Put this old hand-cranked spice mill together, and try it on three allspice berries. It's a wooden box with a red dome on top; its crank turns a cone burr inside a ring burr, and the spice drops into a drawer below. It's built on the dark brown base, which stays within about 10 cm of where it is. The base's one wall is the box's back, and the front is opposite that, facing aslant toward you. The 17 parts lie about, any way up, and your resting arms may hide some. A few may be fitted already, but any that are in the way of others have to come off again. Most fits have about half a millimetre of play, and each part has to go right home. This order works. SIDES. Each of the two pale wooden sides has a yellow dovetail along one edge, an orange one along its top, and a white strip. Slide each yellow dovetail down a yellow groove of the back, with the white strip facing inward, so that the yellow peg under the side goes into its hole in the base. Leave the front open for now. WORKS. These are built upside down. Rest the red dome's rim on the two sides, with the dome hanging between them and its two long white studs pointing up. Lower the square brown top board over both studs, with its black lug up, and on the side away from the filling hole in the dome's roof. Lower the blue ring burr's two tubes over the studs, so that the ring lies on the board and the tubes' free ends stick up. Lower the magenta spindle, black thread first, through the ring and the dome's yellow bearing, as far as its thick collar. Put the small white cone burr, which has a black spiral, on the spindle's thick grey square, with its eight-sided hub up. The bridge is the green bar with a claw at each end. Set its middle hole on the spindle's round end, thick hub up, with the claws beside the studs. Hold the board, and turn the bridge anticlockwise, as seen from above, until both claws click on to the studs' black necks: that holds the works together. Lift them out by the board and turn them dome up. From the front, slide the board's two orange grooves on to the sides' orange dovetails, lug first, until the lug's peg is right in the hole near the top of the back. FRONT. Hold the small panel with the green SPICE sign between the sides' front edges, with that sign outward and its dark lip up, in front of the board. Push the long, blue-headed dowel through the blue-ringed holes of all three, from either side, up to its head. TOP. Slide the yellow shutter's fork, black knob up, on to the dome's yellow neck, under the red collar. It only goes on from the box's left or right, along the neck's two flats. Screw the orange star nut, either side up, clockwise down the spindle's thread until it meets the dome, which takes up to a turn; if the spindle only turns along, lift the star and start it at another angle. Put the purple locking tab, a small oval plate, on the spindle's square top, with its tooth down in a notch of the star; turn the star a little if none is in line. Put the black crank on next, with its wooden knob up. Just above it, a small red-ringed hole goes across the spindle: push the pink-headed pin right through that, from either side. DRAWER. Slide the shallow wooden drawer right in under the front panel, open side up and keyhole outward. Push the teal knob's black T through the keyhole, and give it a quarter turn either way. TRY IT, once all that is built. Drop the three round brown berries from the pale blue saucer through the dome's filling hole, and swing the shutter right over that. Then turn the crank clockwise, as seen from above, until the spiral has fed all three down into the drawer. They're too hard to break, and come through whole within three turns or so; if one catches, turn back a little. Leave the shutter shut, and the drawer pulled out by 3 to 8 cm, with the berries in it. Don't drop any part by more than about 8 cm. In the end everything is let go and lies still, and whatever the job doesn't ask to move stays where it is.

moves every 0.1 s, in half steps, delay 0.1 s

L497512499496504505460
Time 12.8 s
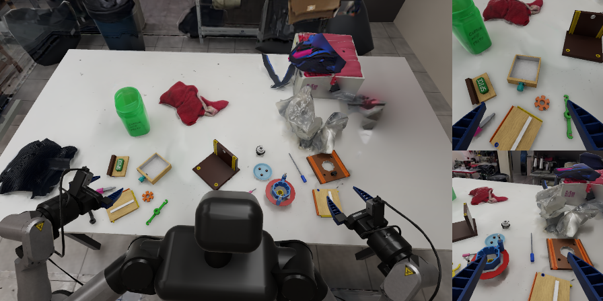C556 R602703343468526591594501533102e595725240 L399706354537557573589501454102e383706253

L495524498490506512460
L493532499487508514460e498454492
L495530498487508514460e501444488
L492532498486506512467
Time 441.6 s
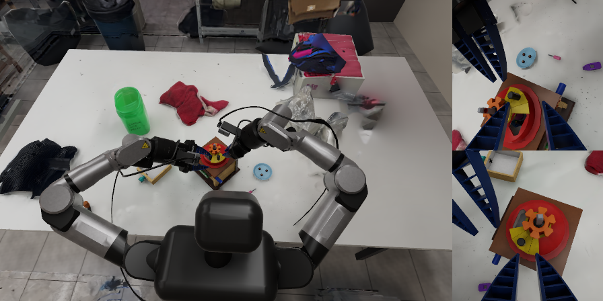C556 R502712390446582518538505592020e587664335 L487712381579560514478549415040e387669322

R507496505498504508500 L517514480513514516500e510502515
R509498504498504508500 L517514480513514516500
R507498505498504508500 L517516480514516518500
R507498505497504506500 L517514480513518516500
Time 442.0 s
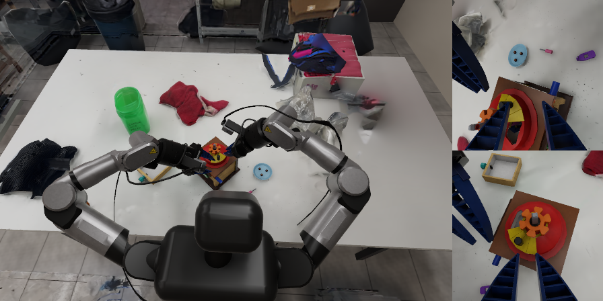C556 R503711391442580518540508591020e590665334 L489715378573567513466552422040e389669325

R506498503497504506500 L515516481511516517500
R507498505498504508500 L517518480511516517500
R508498507498502508500 L517518480513518516500
R507498505498502508500 L515518481511518517500
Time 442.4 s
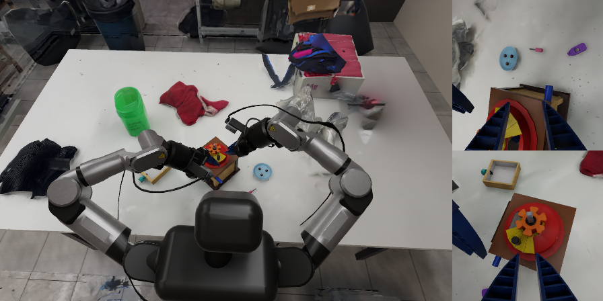C556 R504711392439577518542512590020e592666333 L493718373566574511450555433040e393666328

R508496507498504508500 L515518481511518517500
R509498504498504508500 L517518480511518517500
R506498503 L509512486507510510500
R505500504497502504500 L510512488506510511500e514506518
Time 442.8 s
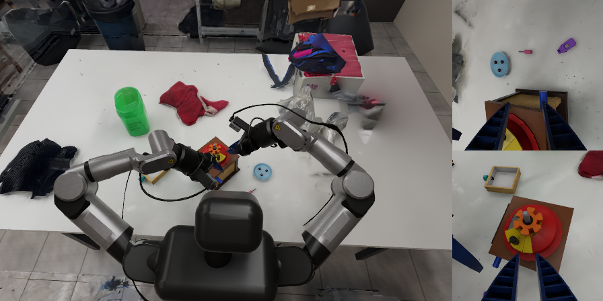C556 R506710393435574518543516589020e594668333 L496721370559580510437553444040e397665332

R505498504497502506500 L511516487507514514500e519508524
R507498505498504508500 L517518482509518513500
R506498503498504505500 L510512488506512508500
R505498502497502504500 L510512488506512511500
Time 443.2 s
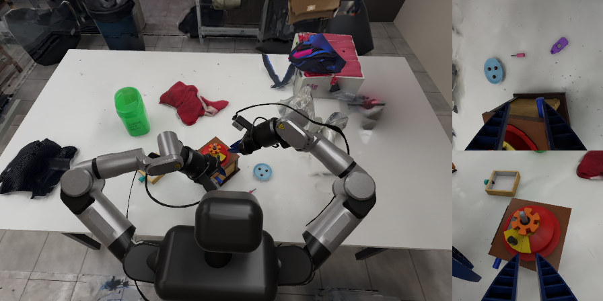C556 R506710393433572518543518588020e595669332 L498724367554584509429551452040e400665335

R506498503497502506500 L511516487507516514500
R508498507498504508500 L516518483508520516500
R506498506 L509512491506512511500
R506498503497502504500 L507512492505512509500e520510521
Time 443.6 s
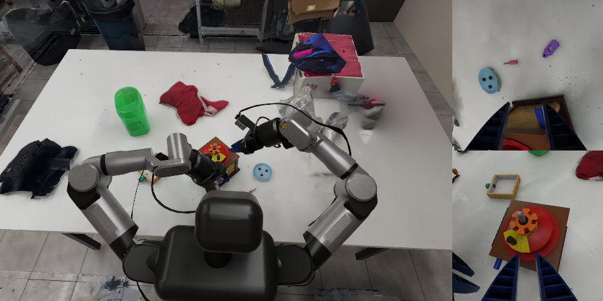C556 R508710394430570518544522587020e596670331 L501727364547588507419546463040e406664339

R506498503497502506500 L508518489507514512500e527514526
R507498505497502506500 L517522484506518515500
R506498503 L510512490503512510500
R506498503498502505500 L510512493505512509500
